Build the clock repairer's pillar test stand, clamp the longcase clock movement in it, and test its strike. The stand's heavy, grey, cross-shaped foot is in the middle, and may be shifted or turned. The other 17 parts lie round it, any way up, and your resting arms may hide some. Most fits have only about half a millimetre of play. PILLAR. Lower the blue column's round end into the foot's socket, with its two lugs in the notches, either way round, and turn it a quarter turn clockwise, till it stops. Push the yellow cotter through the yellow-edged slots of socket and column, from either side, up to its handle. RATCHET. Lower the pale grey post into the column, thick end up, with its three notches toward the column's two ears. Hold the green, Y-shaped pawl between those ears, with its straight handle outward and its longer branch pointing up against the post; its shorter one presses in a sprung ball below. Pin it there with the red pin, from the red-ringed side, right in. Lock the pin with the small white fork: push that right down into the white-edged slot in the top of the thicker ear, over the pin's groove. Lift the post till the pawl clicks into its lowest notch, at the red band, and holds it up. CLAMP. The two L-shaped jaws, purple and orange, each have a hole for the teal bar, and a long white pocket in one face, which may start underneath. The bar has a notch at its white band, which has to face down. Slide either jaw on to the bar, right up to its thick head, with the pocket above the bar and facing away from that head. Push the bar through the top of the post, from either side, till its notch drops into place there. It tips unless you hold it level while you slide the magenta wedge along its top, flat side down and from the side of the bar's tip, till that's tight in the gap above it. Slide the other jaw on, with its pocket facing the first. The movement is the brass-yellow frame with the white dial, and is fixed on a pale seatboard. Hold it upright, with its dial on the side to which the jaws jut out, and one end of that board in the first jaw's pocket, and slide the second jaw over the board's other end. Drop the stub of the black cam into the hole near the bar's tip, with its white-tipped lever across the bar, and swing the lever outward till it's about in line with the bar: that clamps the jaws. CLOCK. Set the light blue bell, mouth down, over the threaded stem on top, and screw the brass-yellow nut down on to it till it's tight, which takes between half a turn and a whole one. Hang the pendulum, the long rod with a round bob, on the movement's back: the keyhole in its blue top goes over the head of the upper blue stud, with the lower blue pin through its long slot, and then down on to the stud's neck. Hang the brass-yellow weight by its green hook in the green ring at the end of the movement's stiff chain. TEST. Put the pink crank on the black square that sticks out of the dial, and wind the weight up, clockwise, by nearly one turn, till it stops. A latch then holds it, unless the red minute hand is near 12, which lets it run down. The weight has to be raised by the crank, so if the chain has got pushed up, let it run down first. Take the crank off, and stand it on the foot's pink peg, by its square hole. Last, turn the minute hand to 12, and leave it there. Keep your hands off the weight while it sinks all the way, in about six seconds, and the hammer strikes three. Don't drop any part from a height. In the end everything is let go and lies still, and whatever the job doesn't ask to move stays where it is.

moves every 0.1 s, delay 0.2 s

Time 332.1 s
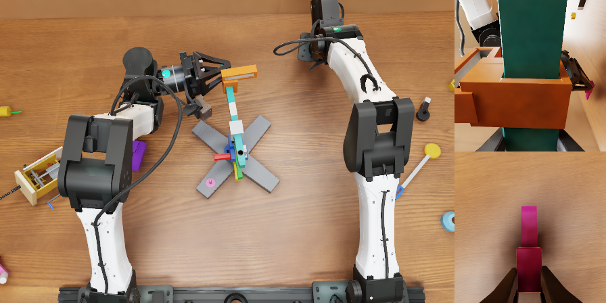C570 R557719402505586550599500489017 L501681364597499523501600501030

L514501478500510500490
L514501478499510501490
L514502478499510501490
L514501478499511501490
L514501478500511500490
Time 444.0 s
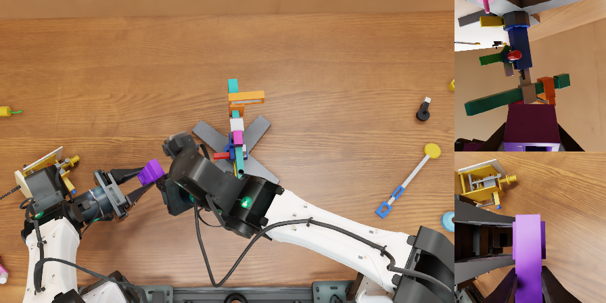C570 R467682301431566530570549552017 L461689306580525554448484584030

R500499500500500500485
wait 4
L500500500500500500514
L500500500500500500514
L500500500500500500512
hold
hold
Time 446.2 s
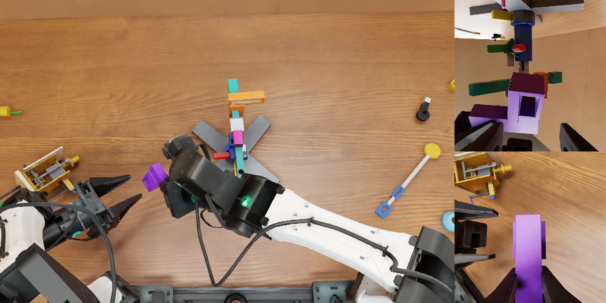C570 R470683300435571526571544555017 L453687300579524557442496582043

R529476484510474496490 L466498502505486507500
R531482481510473496490 L479497501503492505500
R532485480510473496490 L490496501503497505500
R534489480510473496490 L496496502502500504500
R536494480509473495490 L497496502502500504500
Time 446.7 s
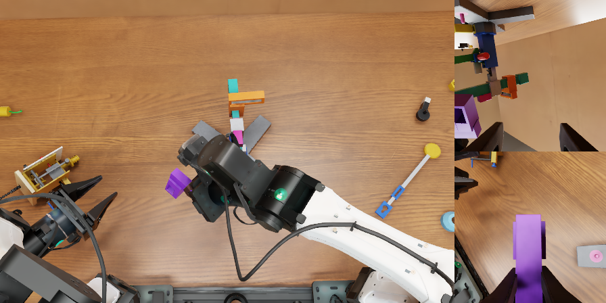C570 R483676296437576517558530576017 L441688300565525571429487569043

R536499481509473494490 L497496502502500504500
R536502481508472494490 L498496501502500504500
R534503484508472494490 L498496501501500503500
R533504486508472495490 L498497501
R519502490506478498490 L498498501
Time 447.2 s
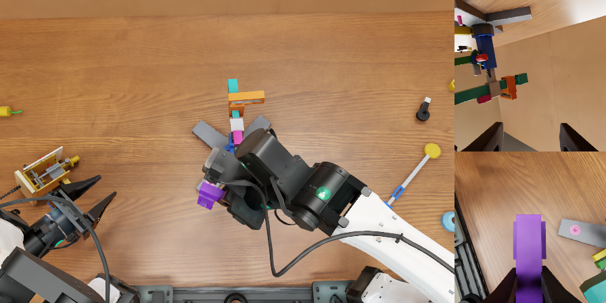C570 R499673291443582508537516592017 L440687300565526572429484569043

R516500493506479499490
R517500495505479498490
R514498497504483499490
R508496500505483500490
R507498501503484499490
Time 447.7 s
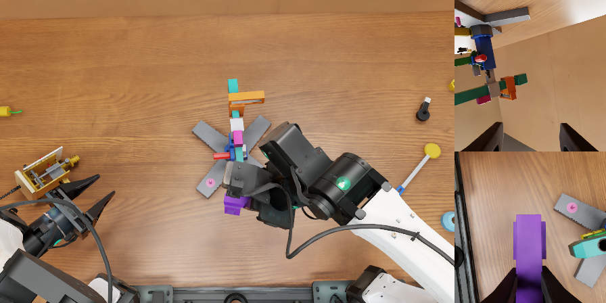C570 R510675289450587502515506599017 L440687301564526572430483569043

R507499502502485499490
R504502501501488499490
R500502501499491501490
R499502502498494502490
R498502504497497502490
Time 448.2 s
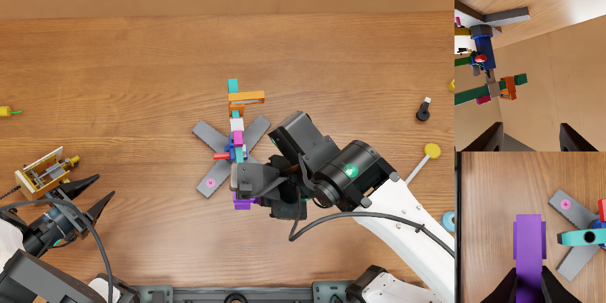C570 R513674291453588501499499600017 L440687301564526572430483569043

R498502504496497502490
R497502502495498502490
R498503498495498502490
R498502495495498502490
R498502495495498502490
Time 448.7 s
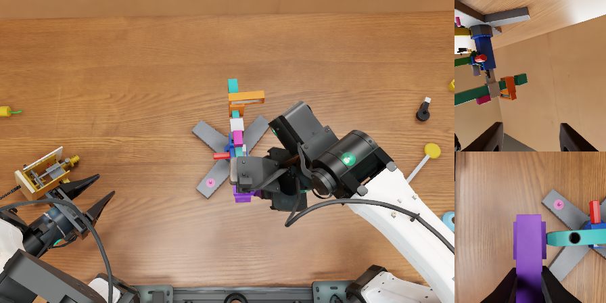C570 R514674295454589501497497600017 L440687301564526572430483569043

R498502495495499503490
R498502496495499503490
R498502495496499502490
R499503496497499501490
R500503497
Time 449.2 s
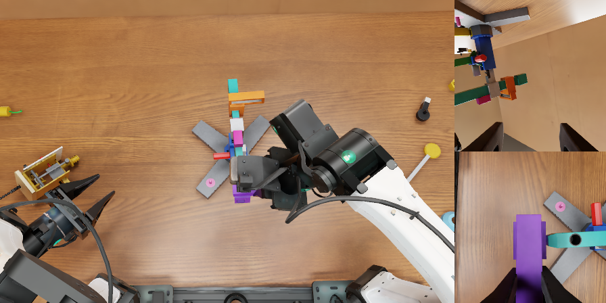C570 R513673294453588500496499600017 L440687301564526572430483569043

R500503498
R501503499
R501503499
R502503499
R502503499
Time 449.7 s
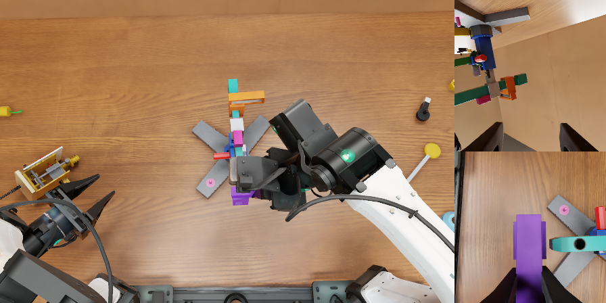C570 R513673294451587497495501600017 L440687301564526572430483569043

R502503499
R501503499
R501502500
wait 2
R502500502
R503500504500499501490
R503499505
R502499504500497502490
R501498503500497502490
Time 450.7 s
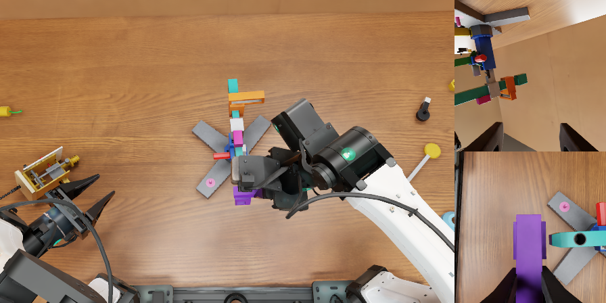C570 R514674294452588497496501600017 L440687301564526572430483569043

R500497503500496502490
R499497502501497502490
R497495502501498503490
R497494502501498503490
R497494502501499503490
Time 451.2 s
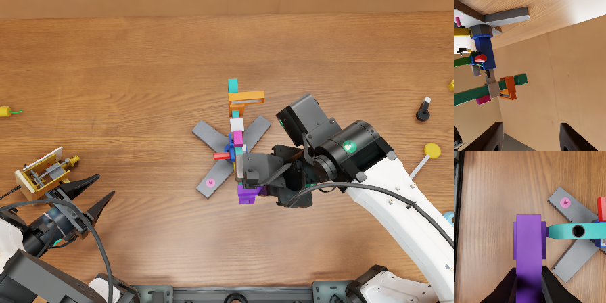C570 R516675295452588494494503600017 L440687301564526572430483569043

R496495501
R497495501
R497495502
R498496502
R498496502
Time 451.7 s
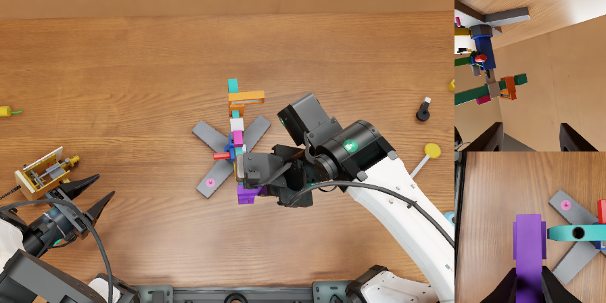C570 R515675295451587494493503600017 L440687301564526572430483569043

R498496502
R499496502
R499497502
R499498501
hold
hold
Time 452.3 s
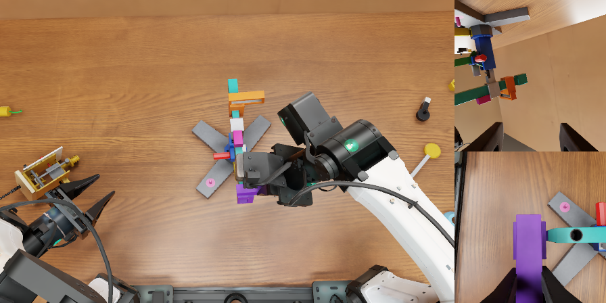C570 R515674295450587494493503600017 L440687301564526572430483569043

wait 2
R500500502
R500500503
R500500504
R500501505
R500502506
R500503506
R501503506
R501503506
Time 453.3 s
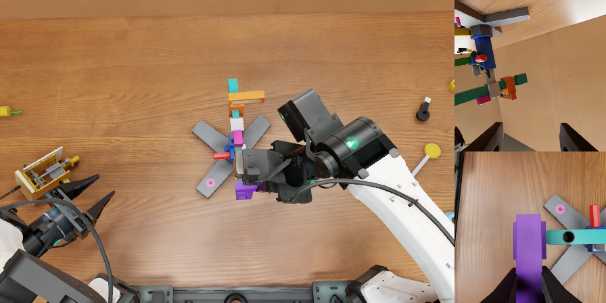C570 R514673297449586495493501600017 L440687301564526572430483569043

R500503504
R500503502
R500502501
R501502501
R500502501
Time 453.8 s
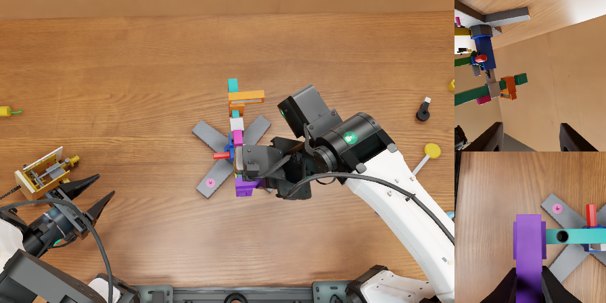C570 R514673298450586495493501600017 L440687301564526572430483569043

R501502501
R501502501
hold
hold
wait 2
R500501504
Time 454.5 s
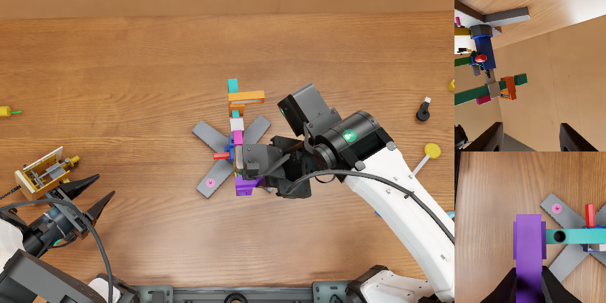C570 R514674299450586495493502600017 L440687301564526572430483569043

R499500508
R500501506
R500500505
R500500506
R500501506
R500501506
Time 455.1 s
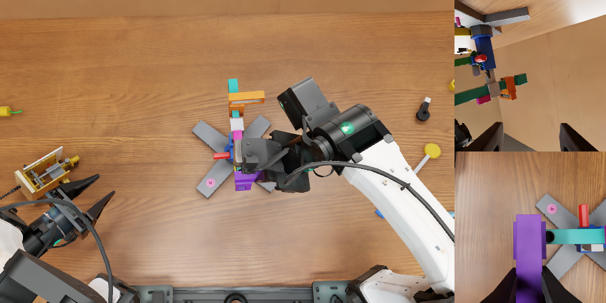C570 R514674301450586495493501600017 L440687301564526572430483569043

R500500506
R500500506
R500501503
hold
hold
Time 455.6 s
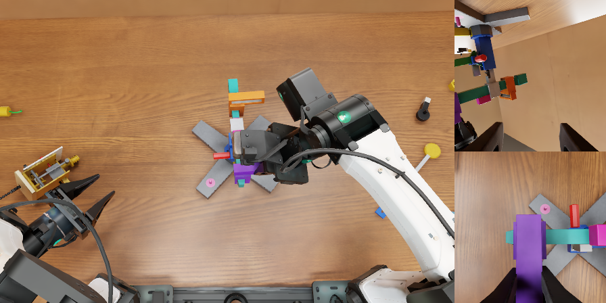C570 R514674305450586495493501600017 L440687301564526572430483569043

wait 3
L498499499499503506500
L497498497498506512500
R500500500500500500514 L495497496497509519500
R500500500500500500512 L495499494497511523500
R500500500500500500509 L494501493496512525500
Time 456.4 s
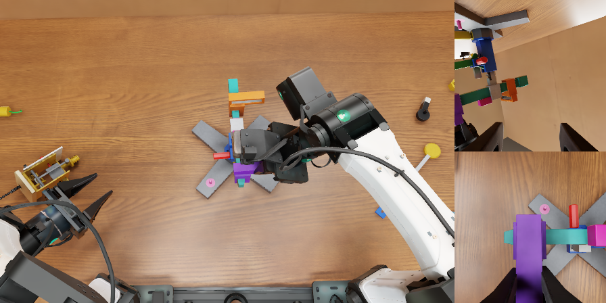C570 R514674305450586495493501600018 L438685301564531570432480571043

L494504492496513525500
L494504492495514525500
L494505492495514525500
R503497500 L492505493495514526500
R506492501 L491505493496513527500
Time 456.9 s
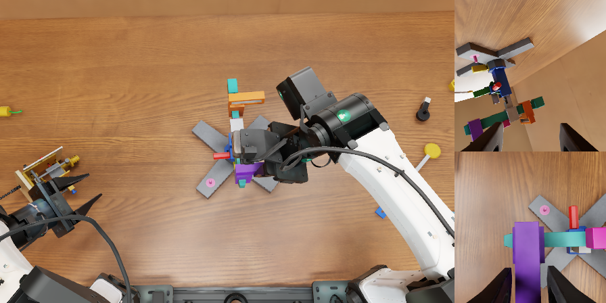C570 R513674305449586495493501600028 L434684299559552562449465579043

R511482502 L490505493495513527500
R514474503 L490505494495513526500
R509480504 L489505494495513526500
R503490504503498501500 L487506495495513527500
L486505495495513527500
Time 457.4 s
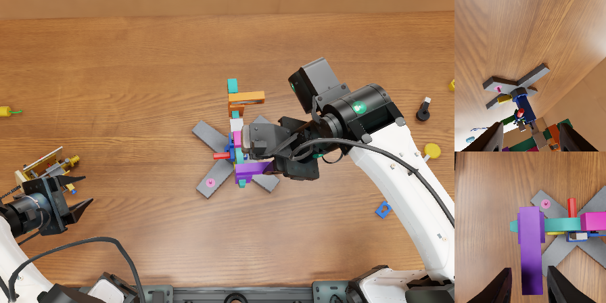C570 R518668305450586495494502600028 L431684297548572551473457586043

L485505495495513527500
L485505495495513527500
L484504495495513528500
L483504495495513528500
L482504496495512528500
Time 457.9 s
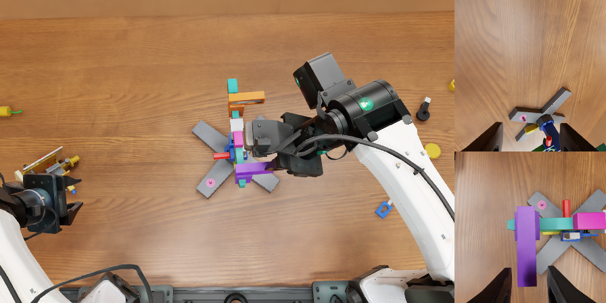C570 R518666306449586496492500600028 L427685296530586542499456590043

L482504496494512528500
L482505495494512528500
L482506494493512528500
L483508493492511527500
L484512492491511527500
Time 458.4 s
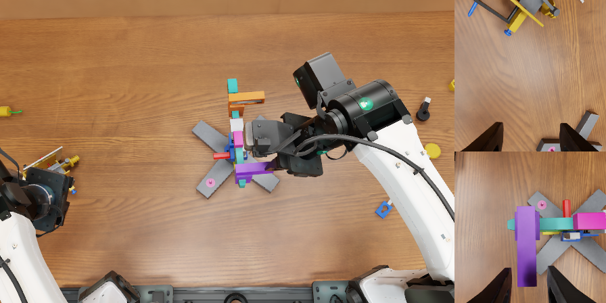C570 R518666306450586496492500600028 L421684296505592538525462589043

L483513492491511527500
L483512491491511527500
L483511491491511527500
L483511492490511527500
L482511493490510528500
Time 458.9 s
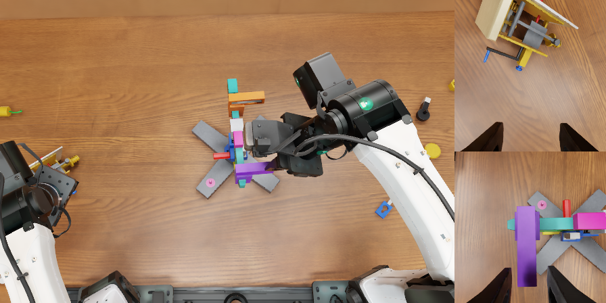C570 R518666306450586496492500600028 L416685297481591536547476585043

L482511493490510528500
L482510492490510528500
L482510492490510528500
L483510492489510528500
L484510492488510528500
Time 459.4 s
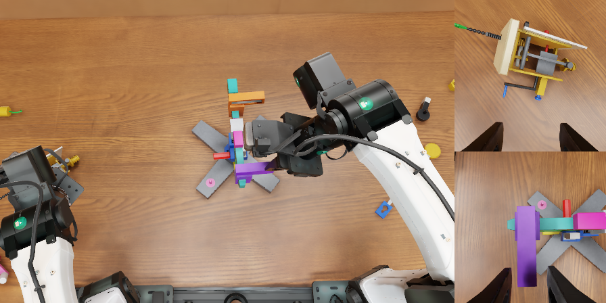C570 R518666306450586496492500600028 L412687297460584537560494580043

L484509493488509528500
L485510493489507522500
L487511493490504516500
L489512494491503511500
L490512495492502508500
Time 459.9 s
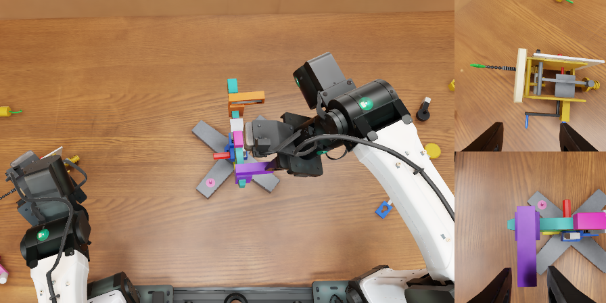C570 R518666306450586496492500600028 L406688298439569540568518571043

L491512495492501506500
L490513495493500506500
L492514495493500505500
L495513493493500504500
L496511493493499503500
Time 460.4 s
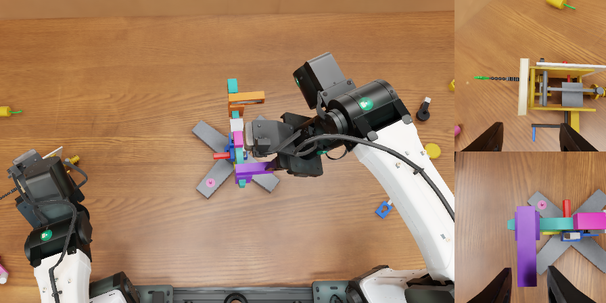C570 R518666306450586496492500600028 L403690299436565541568524569043

L496509493494499503500
L496509493494499503500
L496508494494499502500
L497507495495499502500
L498504496497499501500
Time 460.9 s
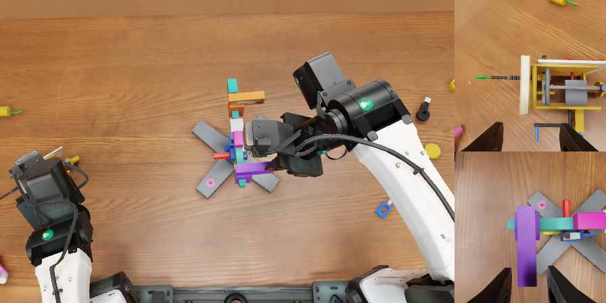C570 R518666306450586496492500600028 L403691298435565539568527568043

L499502497
hold
hold
hold
L494506504
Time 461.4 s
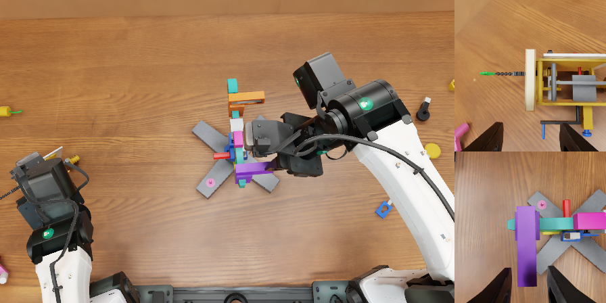C570 R518666306450586496492501600028 L402692297434565537567530568043

L489510506
L491511506
L495513506498503498500
L495510508500503498500
L496510507500503498500
L497509507500503498500
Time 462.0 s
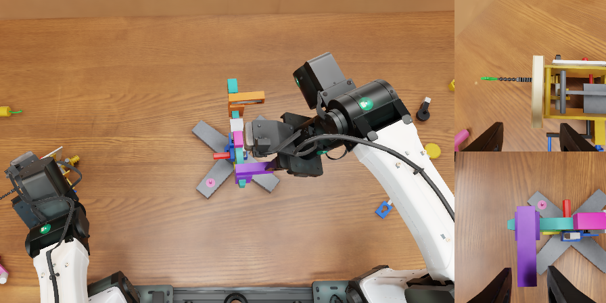C570 R518666306450586496492501600028 L398695299432564535565531569043

L500506506500503498500
L500506506500503498500
L499506506501503498500
L497507506500503498500
L499507506500503498500
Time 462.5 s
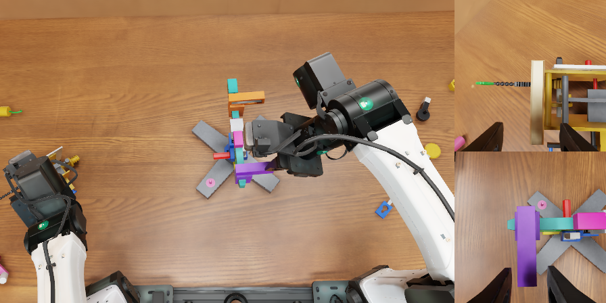C570 R518666306450586496492501600028 L395698300432565535566531569043

L501505505500503498500
L503503504
L503501504
L503501504
L503501504
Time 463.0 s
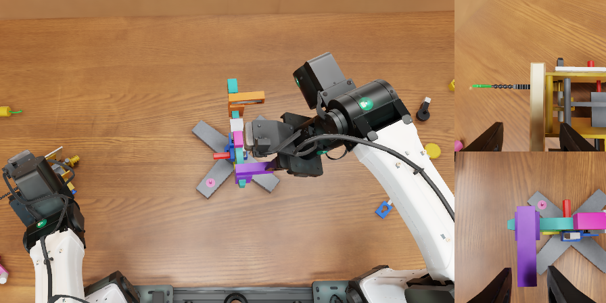C570 R518666306450586496492501600028 L394699300433565535566531568043

L502501503
L501500503
L501500502
hold
hold
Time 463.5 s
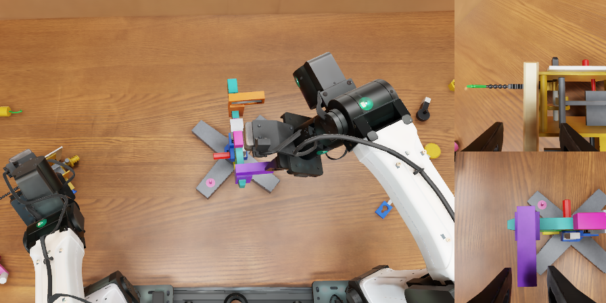C570 R518666306450586496492501600028 L395700301435566536568530567043

hold
L500499501501500501460
L500499500501500501460
L500500499500500500483
L501501499500499500491
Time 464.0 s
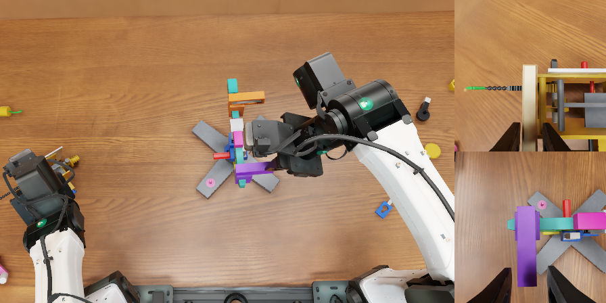C570 R518666306450586496492501600028 L395700302434566537568530567014

L501501499500499500491
L500501499500499500491
L500496497499499500491
L501491497
L501484497499500499491
L499479500
L498480504
L497482507503500502491
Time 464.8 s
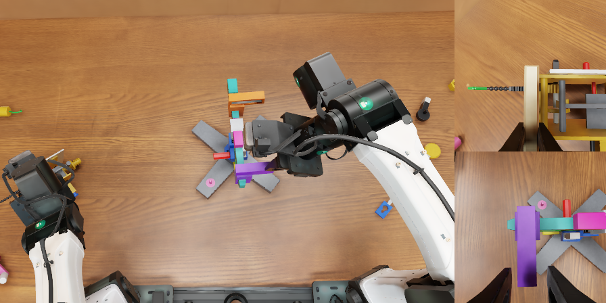C570 R518666306450586496492501600028 L395699300435567535568530567010

L496483507503500503491
L496483507504500503491
L495483507504500503491
L495483507504500503491
L496483507504500503491
L497486505503500502491
L498492502
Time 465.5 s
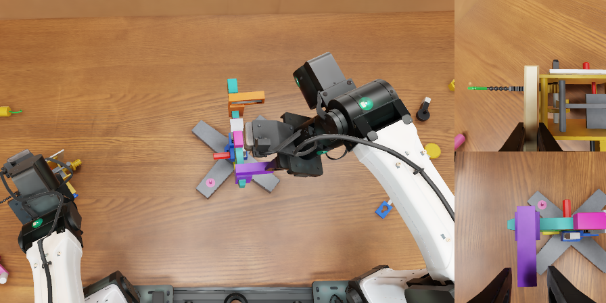C570 R518666306450586496492501600028 L395697300436568535568530566010

L498496501
hold
hold
hold
hold
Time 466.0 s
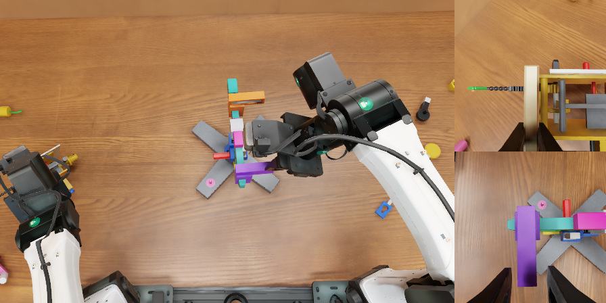C570 R518666306450586496492501600028 L395694301435567536568530567010

hold
L503495502496504504491
L506489503492509507491
L509484504488512510491
L509481505486514512491
L510482506485515514491
L510484505484515515491
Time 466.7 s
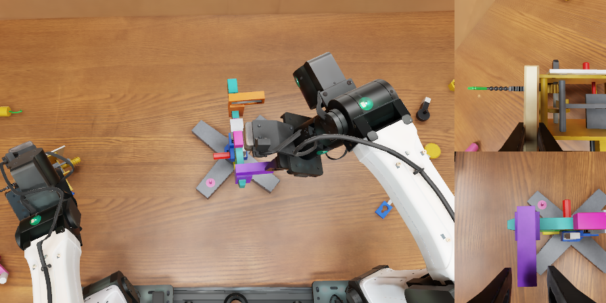C570 R518666306450586496492501600028 L397691302434566536571539558010

L511487505483514515491
L510487505483514515491
L511488505483514515491
L511490505483514515491
L513493505483514515491
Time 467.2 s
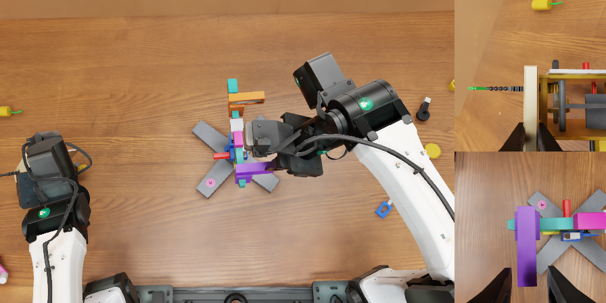C570 R518666306450586496492501600028 L402685305432562538573560532010

L513494505482513515491
L513496506482513515491
L513497506482513515491
L513499506482513515491
L514499506482514516491
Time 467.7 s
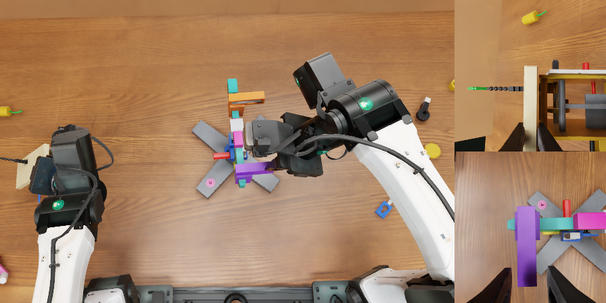C570 R518666306450586496492501600028 L409682309430558541565576504010

L514501507481514516491
L515502506481513516491
L515503507481513516491
L514504507482513516491
L514504507483513517491
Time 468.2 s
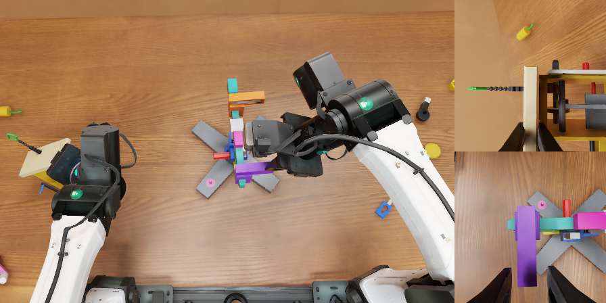C570 R518666306450586496492501600028 L417681313429555544549583475010

L514505507483514517491
L515507508483514517491
L515508507482514517491
L515511507482514517491
L514511507482514517491
